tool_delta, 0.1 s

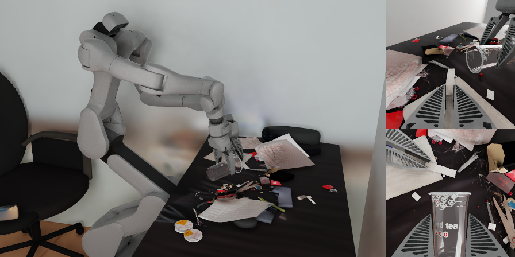R 143 821 1745, 19 97 16, 61 1 -79, 78. L 216 839 1891, 34 55 -76, -92 4 -38, 17. Camera 860, 0 34 94, 100 0 0

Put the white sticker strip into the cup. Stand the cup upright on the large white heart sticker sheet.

R502501497500500500499 L506500497500500500498
